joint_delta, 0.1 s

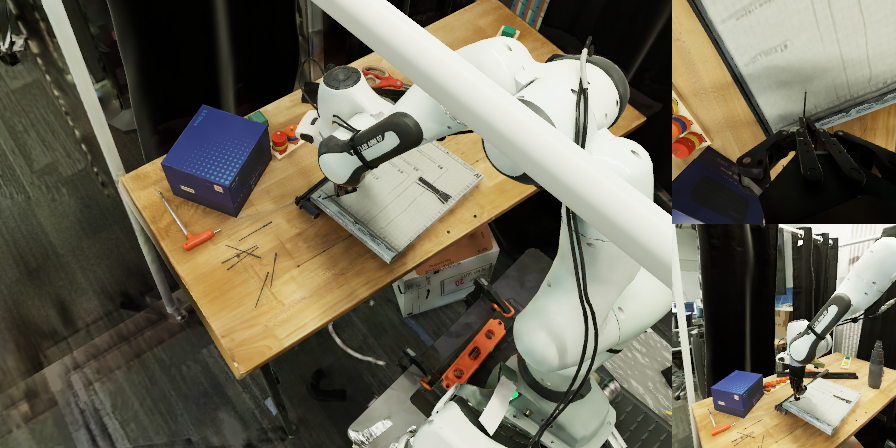R joints -16 20 16 -124 -8 144 -64, 565 0 85, 0 -1 -100, -93 36 0, 2. Camera -41 552 1234, 40 -36 -84, -67 -74 -1

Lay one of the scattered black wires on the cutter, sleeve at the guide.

R435510528514485484243498
